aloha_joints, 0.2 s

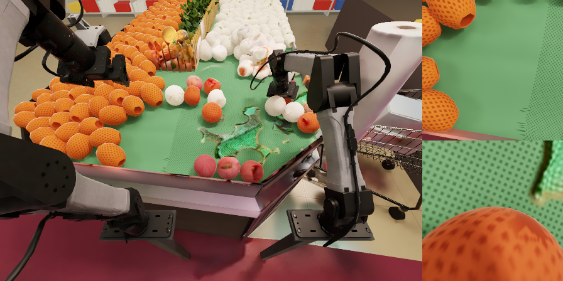R joints 6 144 123 -52 25 29, 554 -283 -7, 31 -39 -87, -49 -85 20, 79. L joints 11 76 99 -84 5 10, 274 318 275, 47 1 -88, 0 -100 -1, 94. Camera -121 36 511, 63 4 -78, 1 -100 -4
[0.200, 1.332, 1.721, -1.466, 0.091, 0.177, 1.00, 0.108, 2.511, 2.149, -0.909, 0.433, 0.511, 0.84]

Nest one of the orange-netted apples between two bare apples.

[0.200, 1.332, 1.721, -1.466, 0.091, 0.177, 1.00, 0.110, 2.469, 2.182, -0.956, 0.438, 0.511, 0.79]
